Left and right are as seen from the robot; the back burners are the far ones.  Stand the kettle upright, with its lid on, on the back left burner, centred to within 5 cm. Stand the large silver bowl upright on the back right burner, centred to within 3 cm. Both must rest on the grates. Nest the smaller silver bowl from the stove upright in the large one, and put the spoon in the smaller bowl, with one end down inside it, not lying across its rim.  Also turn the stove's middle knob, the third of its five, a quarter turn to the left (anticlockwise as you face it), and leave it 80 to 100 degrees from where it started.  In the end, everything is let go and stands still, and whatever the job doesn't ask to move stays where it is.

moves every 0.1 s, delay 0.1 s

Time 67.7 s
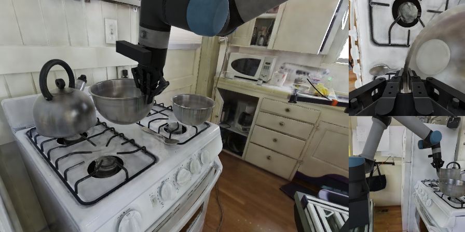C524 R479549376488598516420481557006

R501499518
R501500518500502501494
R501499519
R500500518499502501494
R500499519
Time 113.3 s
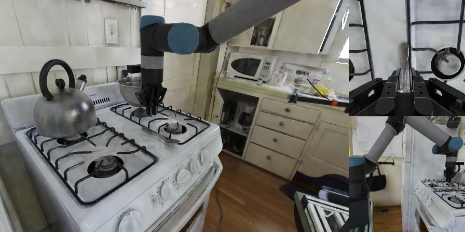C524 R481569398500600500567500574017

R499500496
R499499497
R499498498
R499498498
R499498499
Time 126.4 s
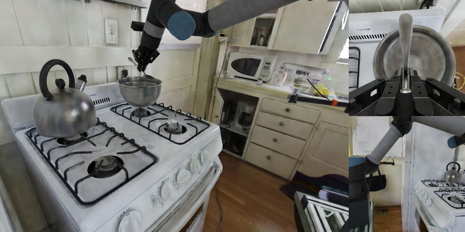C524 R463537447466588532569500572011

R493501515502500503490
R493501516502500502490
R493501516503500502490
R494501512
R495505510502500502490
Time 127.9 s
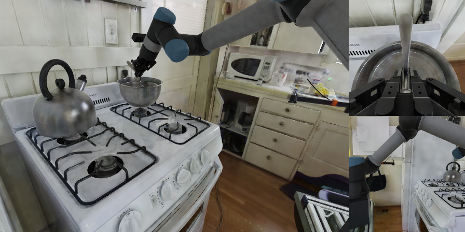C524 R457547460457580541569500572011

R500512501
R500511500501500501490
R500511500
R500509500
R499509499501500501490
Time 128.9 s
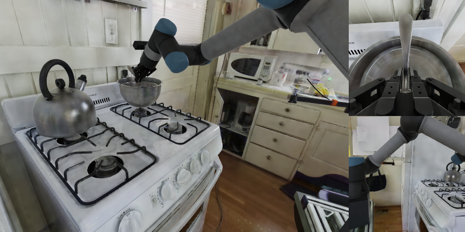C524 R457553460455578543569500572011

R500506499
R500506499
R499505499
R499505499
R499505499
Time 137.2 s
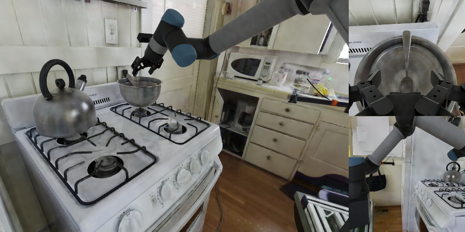C524 R462545455454577544569500572085

R504480498
R504480498
R504480498
R504479498
R504480498
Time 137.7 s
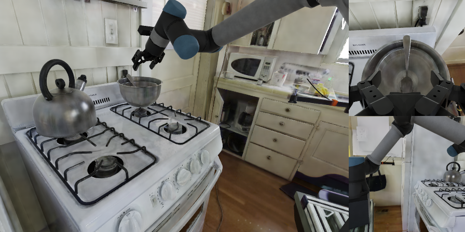C524 R463538454454577544569500572085

R505479498
R505479499
R505479499
R503482499
R502487499
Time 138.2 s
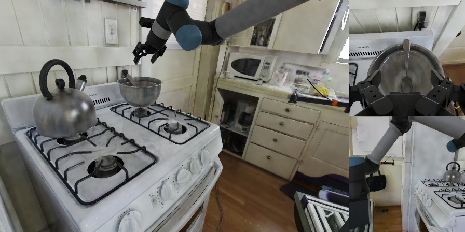C524 R465531453454577544569500572085

R501492500
R501494501
R501495501
R501495501
R501496500
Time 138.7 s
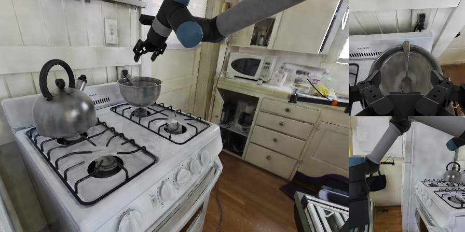C524 R465529453454577544569500572085

R501498500
hold
hold
hold
hold
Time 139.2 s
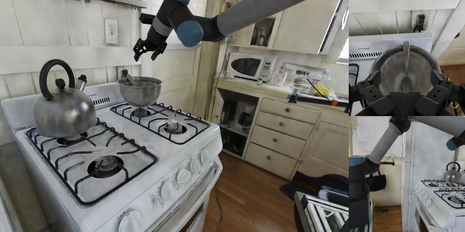C524 R465529453453577544569500572085

hold
hold
hold
hold
hold
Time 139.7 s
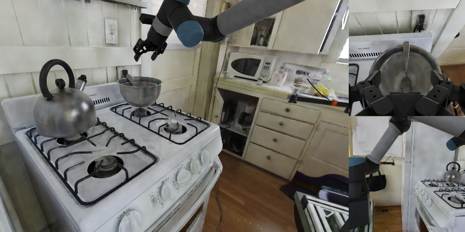C524 R465529453453577544569500572085

hold
hold
hold
hold
hold
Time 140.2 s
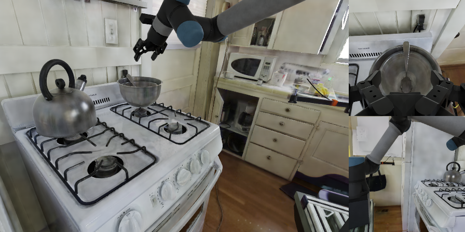C524 R465529453453577544569500572085

done
